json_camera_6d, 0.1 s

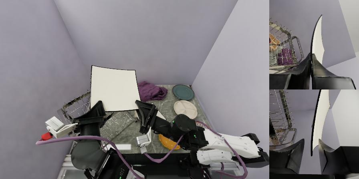R 12 74 445, -90 -39 19, 10 -61 -79, 36. L -143 56 393, -31 -80 51, 47 -59 -66, 5. Camera 880, -3 -67 -74
{"right": {"position": [0.012, 0.074, 0.445], "rotation": [-0.422, 0.690, -0.588, 0.103, -0.608, -0.788], "gripper": 0.036}, "left": {"position": [-0.143, 0.056, 0.393], "rotation": [-0.830, -0.034, -0.556, 0.465, -0.592, -0.658], "gripper": 0.005}}

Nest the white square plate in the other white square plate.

{"right": {"position": [0.011, 0.074, 0.442], "rotation": [-0.414, 0.689, -0.595, 0.116, -0.608, -0.785], "gripper": 0.003}, "left": {"position": [-0.143, 0.056, 0.393], "rotation": [-0.830, -0.034, -0.556, 0.465, -0.592, -0.658], "gripper": 0.000}}
